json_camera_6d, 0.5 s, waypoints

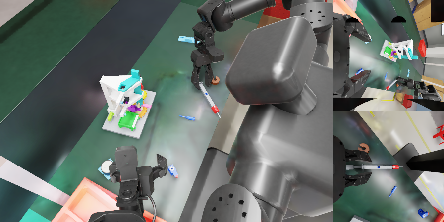R 167 -120 1074, 12 75 65, -92 32 -21, 42. L -85 147 726, -8 -22 97, 99 -10 6, 108. Camera 886, 0 -52 -85
{"right": {"position": [0.167, -0.120, 1.074], "rotation": [0.367, 0.578, -0.729, -0.923, 0.324, -0.208], "gripper": 0.042}, "left": {"position": [-0.085, 0.147, 0.726], "rotation": [-0.085, -0.970, -0.229, 0.993, -0.100, 0.057], "gripper": 0.108}}

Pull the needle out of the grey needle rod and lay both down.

{"right": {"position": [0.169, -0.110, 1.084], "rotation": [0.367, 0.578, -0.729, -0.923, 0.325, -0.207], "gripper": 0.042}, "left": {"position": [-0.085, 0.147, 0.726], "rotation": [-0.084, -0.970, -0.229, 0.993, -0.099, 0.057], "gripper": 0.108}}
